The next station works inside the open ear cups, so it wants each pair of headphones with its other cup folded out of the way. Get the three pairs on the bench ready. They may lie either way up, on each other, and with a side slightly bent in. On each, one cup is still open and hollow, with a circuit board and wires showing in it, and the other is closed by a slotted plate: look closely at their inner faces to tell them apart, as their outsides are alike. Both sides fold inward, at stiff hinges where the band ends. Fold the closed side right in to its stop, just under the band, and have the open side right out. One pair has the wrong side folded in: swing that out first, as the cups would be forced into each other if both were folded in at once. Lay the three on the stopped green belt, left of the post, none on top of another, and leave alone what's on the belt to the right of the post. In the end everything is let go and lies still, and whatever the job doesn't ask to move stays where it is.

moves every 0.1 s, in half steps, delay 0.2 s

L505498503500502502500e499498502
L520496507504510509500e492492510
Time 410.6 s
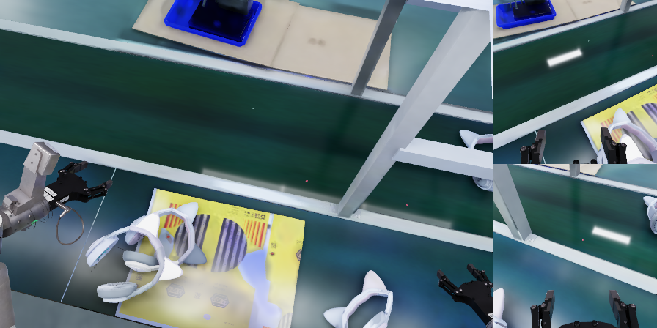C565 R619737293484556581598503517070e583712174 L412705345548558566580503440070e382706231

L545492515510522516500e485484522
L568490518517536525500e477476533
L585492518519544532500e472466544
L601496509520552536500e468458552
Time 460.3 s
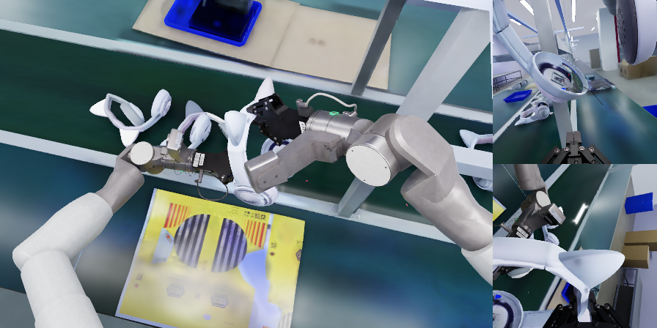C565 R497650350435554554476418553013e599633261 L502704345596482477479513403000e398691295

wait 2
L502506491495498497500e494504493
L502520467480494487500e486518477
L501538438460488473500e473532457
L494558419440482468500e463542437
L480572414424474468500e458540424
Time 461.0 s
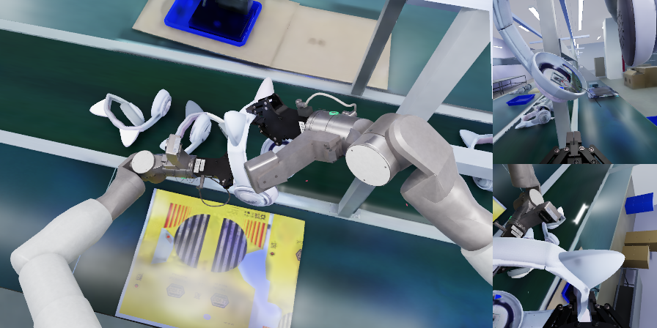C565 R497650349435554554476418553013e598633261 L503705343595473483484505401000e396693292

L464582423416466470500e454530419
L456590431418464478500e458520426
L457582445431468487500e468510438
L470556462455480493500e477502460
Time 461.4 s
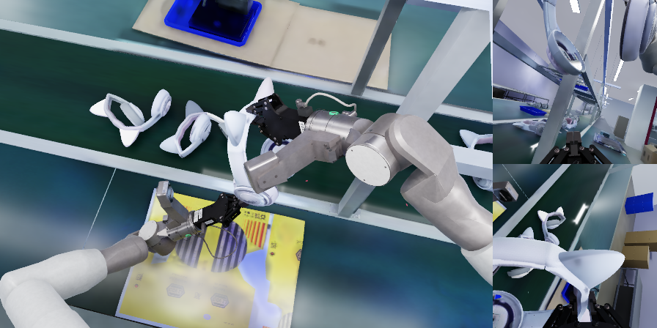C565 R497650349435554554476418553013e598633261 L497718330585453524502457410000e388700279

L487522481481492499500e490500484
L497504495
hold
hold
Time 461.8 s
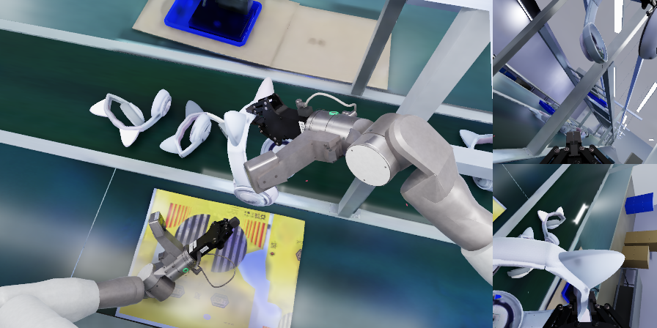C565 R497650349435554554476418553013e598633261 L492728324579460546510434426000e384701271

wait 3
R501508504e499508504
R500534516497500497490e494524518
R499574535494502493490e487548536
R495610547490504492490e480574551
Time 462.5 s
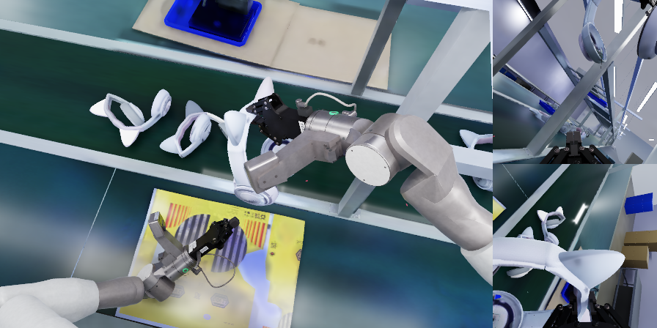C565 R497651350436554554475418552013e598635262 L492728324579460546510434426000e384701271

R493638551487504491490e473596554
R490658550485506491490e468612552
R490672542482508494490e463622542
R491678529480508495490e460626529
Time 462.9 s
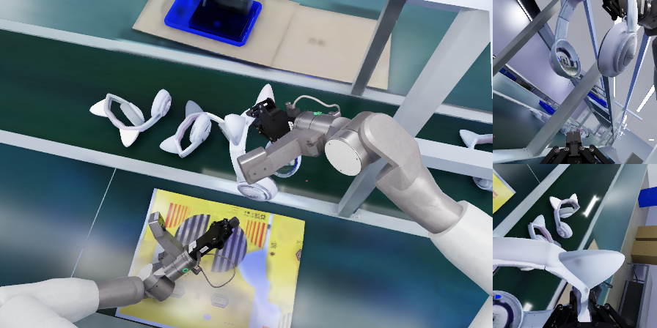C565 R497672360442561554471423557013e594649270 L492728324579460546510434426000e384701271

R492672517480510495490e459620517
R491652504481510497490e462606506
R491620496485508498490e469582500
R494576493489504499490e481552497
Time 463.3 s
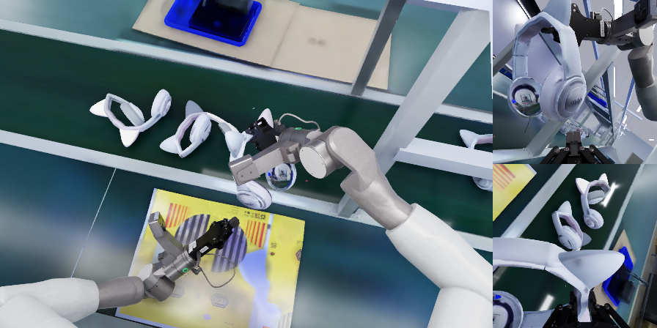C565 R497705367449570550471431567013e587671276 L492728324579460546510434426000e384701271

R497532495e491522498
R498506499
hold
hold
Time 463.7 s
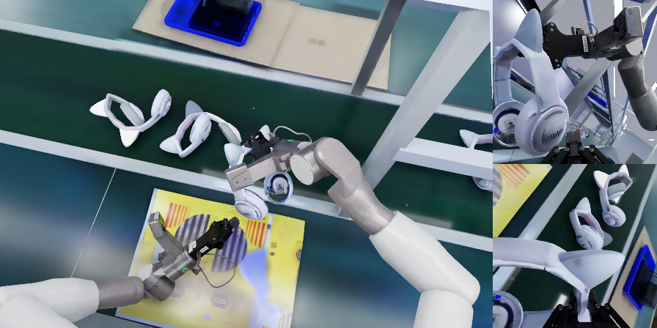C565 R496717366451574547472436571013e583680276 L492728324579460546510434426000e384701271

hold
R488496486
R477490475502500501490
R472488464493506504490
R477492460483514506490
R478492462482516509490
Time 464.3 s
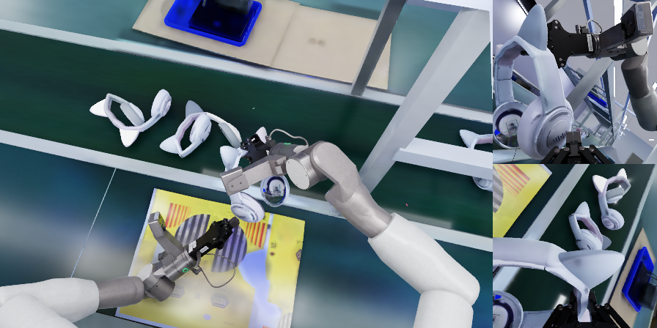C565 R494716363452574547473436572013e583681276 L492728324579460546510434426000e384701271

R478494462482514509490
R479498460481514507490
R481500457481514507490
R480502454482514509490
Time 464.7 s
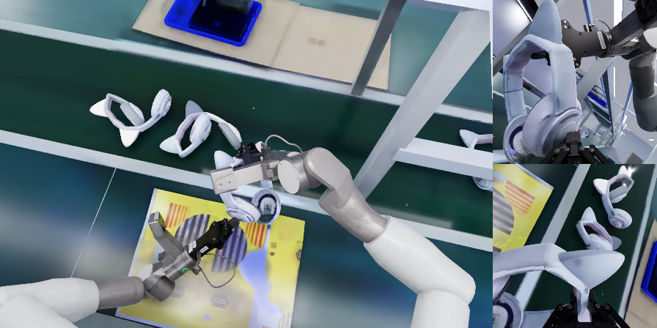C565 R490715356453577543486446583013e582682276 L492728324579460546510434426000e384701271

R482504453480516509490
R483506449479514507490
R483508449479514507490e501506498
R486512446480514509490
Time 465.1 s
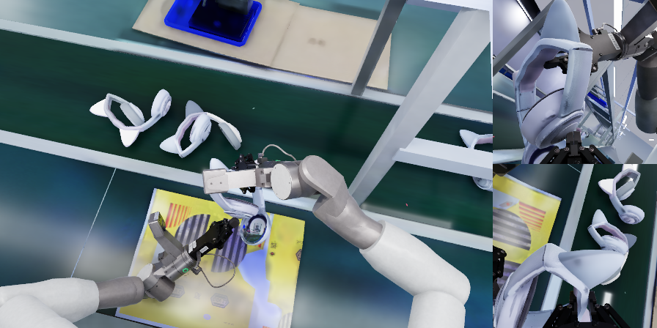C565 R488716348454580537499457590013e581684276 L492728324579460546510434426000e384701271

R491514449483514506490
R495510466489508505490
R496506484
R499504496
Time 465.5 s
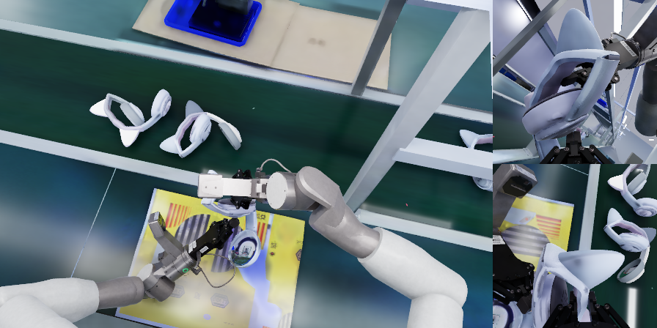C565 R485717338453582532510469595013e581686275 L492728324579460546510434426000e384701271

R511474512
R523444527
R519452526
R510480514e507476504
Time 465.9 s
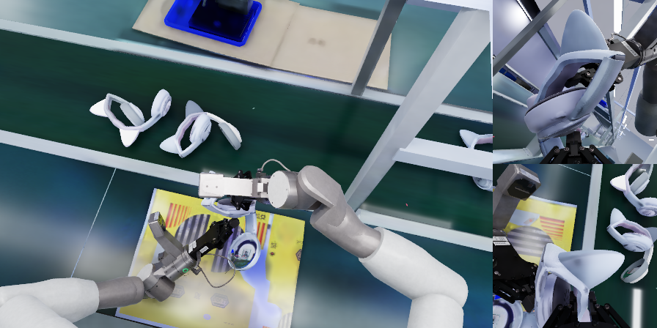C565 R486715339452583530510471595013e581685275 L492728323579460546510434426000e384701271

Re504488501
R505500503
R503502503
R502502501
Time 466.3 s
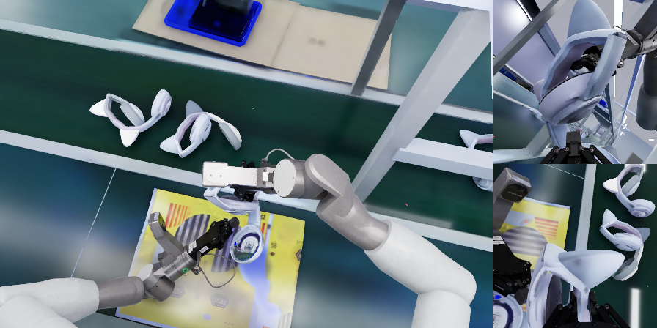C565 R488710341452582531511471595013e582680276 L492728324579460546510434426000e384701271

hold
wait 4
R501500506502500500490e500498500
R508504523509500496490e498498500
R516508546518500491490e498500500
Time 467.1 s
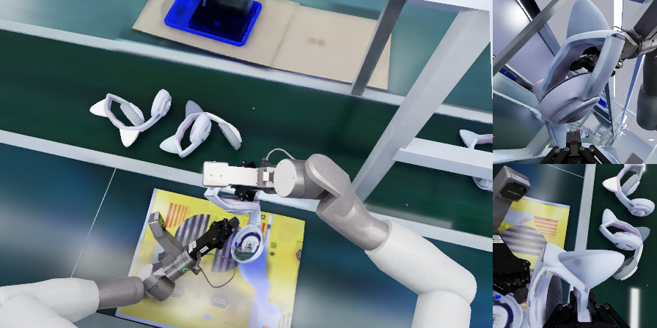C565 R488711341452582531511470595013e582680276 L492728324579460546510434426000e384701271

R521510567528498487490e496500501
R525510580533496483490e495500503
R530510592540492477490e495500503
R533508599545490474490e495500503
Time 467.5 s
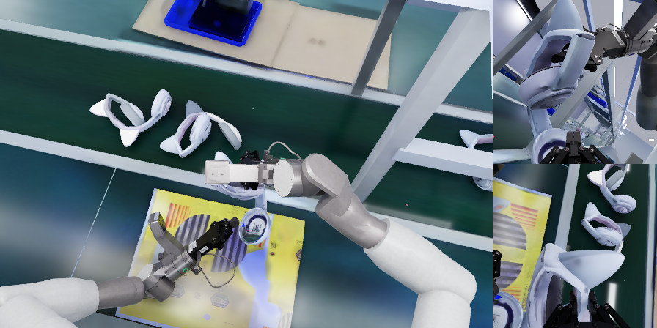C565 R491712352458580544507455589013e582680276 L492728324579460546510434426000e384701271

R535508598548486469490e495500503
R534508592548480463490e493500504
R528510584547474459490e493500504
R521514573544470456490e491500504
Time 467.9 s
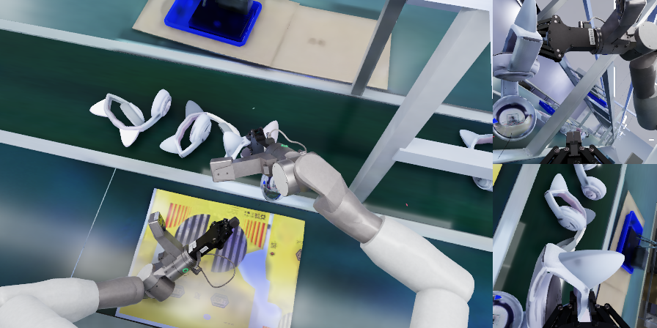C565 R498713372468568566487428568013e581680277 L492728324579460546510434426000e384701271

R518524562541466450490e491502504
R512534548534460446490e491502504
R512550532527458444490e491500504
R516566521521458443490e493500504
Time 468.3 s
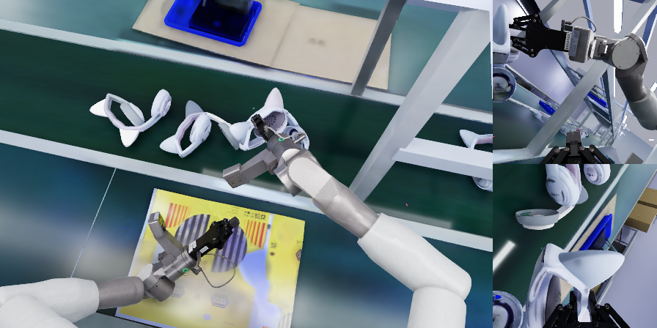C565 R502716386471555578448422535013e579681277 L492728324579460546510434426000e384701271

R520580507512458443490e493500504
R531588498506460443490e493500504
R541592492500464444490e492500502
R552594487495468448490e492500502
